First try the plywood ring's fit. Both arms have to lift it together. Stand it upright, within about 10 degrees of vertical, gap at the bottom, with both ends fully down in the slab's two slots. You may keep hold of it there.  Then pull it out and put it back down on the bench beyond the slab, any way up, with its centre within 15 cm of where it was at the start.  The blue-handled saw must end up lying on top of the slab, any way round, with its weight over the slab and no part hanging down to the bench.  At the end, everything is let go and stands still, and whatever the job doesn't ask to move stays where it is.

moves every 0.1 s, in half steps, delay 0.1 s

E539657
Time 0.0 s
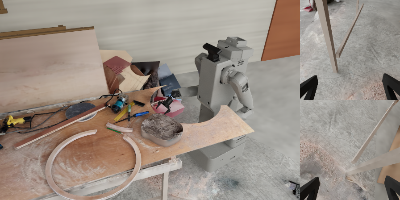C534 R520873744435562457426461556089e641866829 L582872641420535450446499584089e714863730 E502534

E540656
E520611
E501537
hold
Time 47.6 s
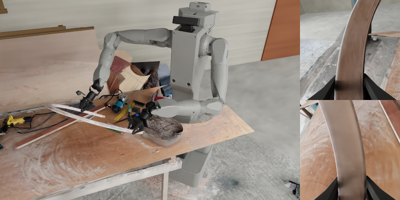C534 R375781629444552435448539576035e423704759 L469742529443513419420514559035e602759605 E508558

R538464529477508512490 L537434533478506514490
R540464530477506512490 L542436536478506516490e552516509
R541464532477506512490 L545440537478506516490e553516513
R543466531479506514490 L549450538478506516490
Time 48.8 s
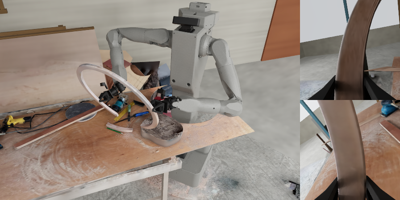C534 R404773644430514430445553565035e426702769 L497721550435472429424518562035e634765610 E508558

R506494517492506503490e505528526 L499492503e486556484
R503506509493504505490e505542520 L525484517491504510490e509566488
R521492512494502506490 L526488519493504509490e507566485
R517498517496504506490e508538529 L514498514496504506490e499564479
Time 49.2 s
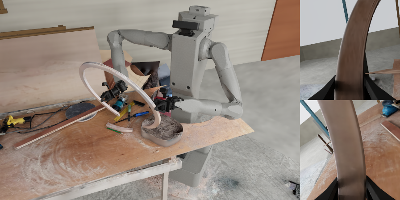C534 R407772645430513430445553565035e427706772 L500719551435468431424519562035e636771609 E508558

R501496510489506504490e510548528 L500500506e484562474
R511472500486504509490e514558533 L524480515491502510490e502560476
R513458500481506511490e518564538 L528470513489502512490e501558474
R538444512481506513490e527570552 L547468524486504515490e522558479
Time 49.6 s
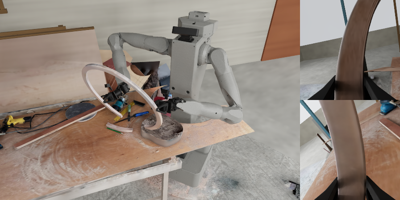C534 R410777646429512430445553565035e428713774 L503722553434469432425520563035e638780608 E508558

R535444520481510511490e528570554 L535476515491504512490e510558475
R555434529483510512490e532568561 L549472523488506515490e522558479
R549428531479514514490e533570563 L538470516488502515490e508556474
R567418538482514515490e535572564 L550464522487502517490e517554477
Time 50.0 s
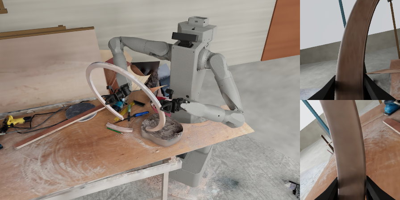C534 R414780645430508429443554562035e428722775 L508722556433465435427521565035e642788607 E508558

R558418539477516512490e535574564 L541464513488502515490e503554471
R577414543479514514490e534576560 L557462518487502517490e520554478
R565418541477516512490e533578558 L545466512489502517490e505554473
R579420544477512512490e533578558 L557466518487502517490e520552478
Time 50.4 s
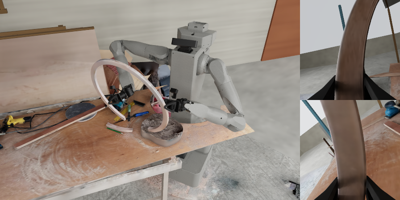C534 R419780647429503430442554561035e430730779 L514722559432460438427521566035e645796606 E508558

R566426536476514511490e532580554 L546470511490500514490e505552471
R570432535475504509490e535578556 L558472515489498517490e515552478
R551446524479502507490e528560543 L544482505491498512490e512536481
R524462513485500505490e518542527 L526488501494496508490e505522483
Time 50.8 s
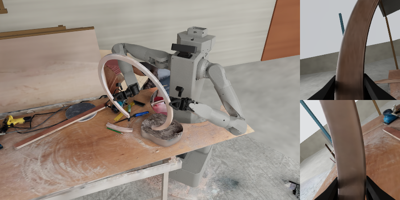C534 R430775654426496433443556560035e433740785 L523717563434452442428519567035e649803605 E508558

R504480501491500503490 L511498494
R499482496492500503490 L507498491
R499482496493500505490 L507494491
R499482498493500505490 L506494492
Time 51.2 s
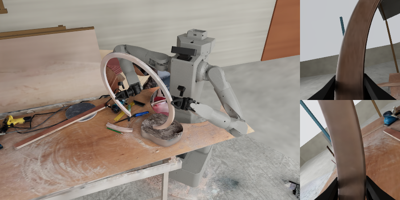C534 R430775655426495433443556560035e435743788 L524717564434451442428519567035e649805603 E508558

R499482498492500503490 L506494492
R501484496494500502490 L506496492
R501488497 L506500492
R500494500 L504502492
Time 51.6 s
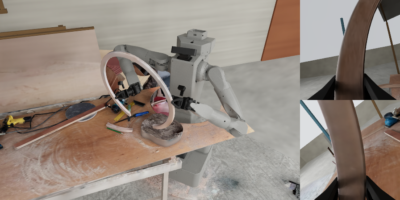C534 R430773655426493433442557559035e435743788 L524716564435450443427519566035e649805603 E508558

L502504495
L502502495
L503502497
L503502497
L501502497
L501504497
L501504497
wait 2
R497502486498498501490 L517500511500496500490
R495502474497496503490 L531500521499490498490
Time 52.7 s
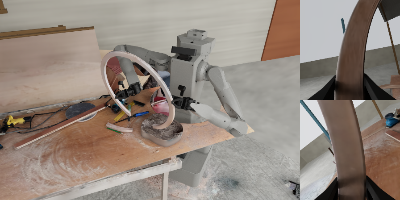C534 R430772654426492433441557558035e434743787 L525716564436450442426519565035e650805603 E508558

R494504453494490502490 L549496531496486501490
R494510441494484500490 L555498536494484502490
R494512436494482500490 L558500539494482500490
R494514436496482499490 L555502540494484500490
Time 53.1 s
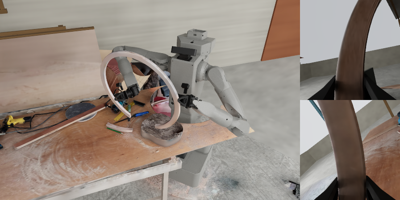C534 R430772645433488427435557550035e432745782 L535715567444448435418519555035e654806606 E508558

R498514435496482499490 L552502539494484500490e517530536
R499512432496482499490 L548502540494484500490e507540542
R497510431496482499490 L546506541494484502490
R499512430496482501490 L543512542496484501490
